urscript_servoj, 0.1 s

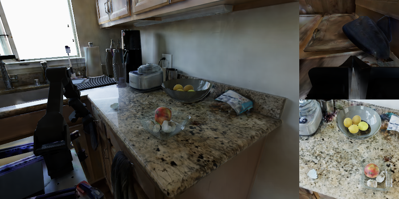R joints 73 151 102 -25 21 -106, 213 482 -124, 42 15 -89, 3 98 18, 0. Camera 17 -476 360, 53 77 -36, 82 -58 -3
servoj([1.2750, 2.6287, 1.7877, -0.4372, 0.3736, -1.8551])
rq_move(254)

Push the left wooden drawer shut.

servoj([1.2502, 2.6389, 1.8136, -0.4377, 0.3812, -1.8924])
rq_move(248)
